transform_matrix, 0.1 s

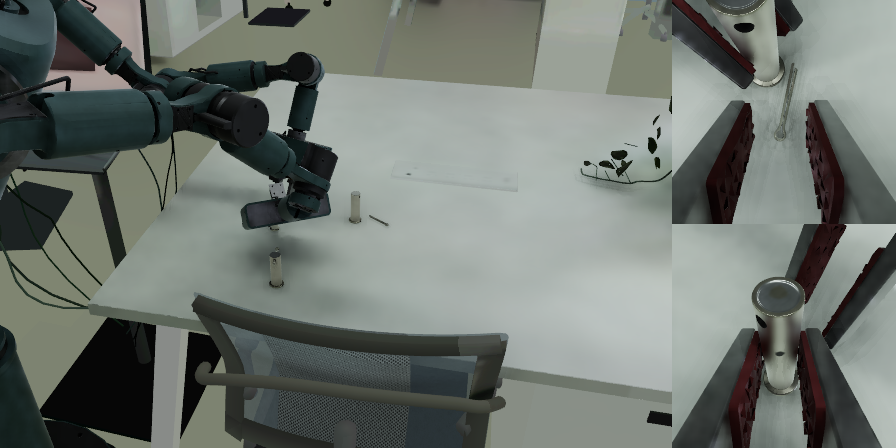R 440 121 38, 1 82 -57, 100 -1 1, 13. L 460 155 34, -34 -29 -89, -64 77 0, 20. Camera 181 -1015 754, 27 80 -54, 95 -32 0
right matrix: -0.001 1.000 0.008 0.440 0.568 -0.006 0.823 0.121 0.823 0.005 -0.568 0.038; gripper: 0.013
left matrix: -0.686 -0.642 -0.343 0.460 -0.574 0.767 -0.287 0.155 0.447 0.000 -0.894 0.034; gripper: 0.020

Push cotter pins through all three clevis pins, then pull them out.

right gripper: 0.000
left matrix: -0.685 -0.642 -0.343 0.460 -0.574 0.767 -0.287 0.155 0.448 0.000 -0.894 0.034
